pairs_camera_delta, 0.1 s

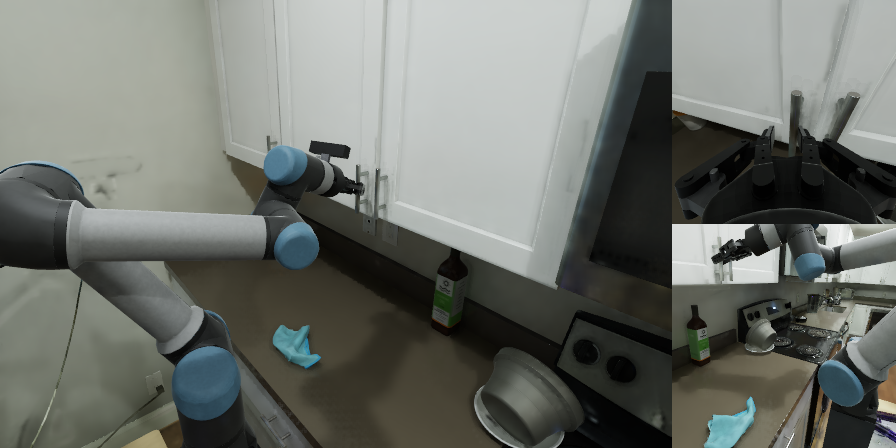R 42 -88 970, 50 8 86, 84 22 -50, 33. Camera 828, 0 -92 -40

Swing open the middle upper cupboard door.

position x=-36 y=+7 z=-19 rotation rx=-7.9 ry=-4.7 rz=+3.4 grip=-1
